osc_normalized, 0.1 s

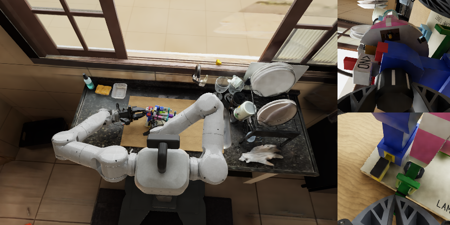R 306 87 50, 54 22 -81, 37 -93 0, 0. L 397 152 115, 26 -96 -9, -22 3 -97, 40. Camera -178 -25 1209, 47 2 -88, 6 -100 1

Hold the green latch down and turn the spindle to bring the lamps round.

[0.000, 0.000, 0.000, 0.000, 0.000, 0.000, 1.00, 0.000, 0.000, 0.000, 0.001, -0.061, -0.001, 1.00]
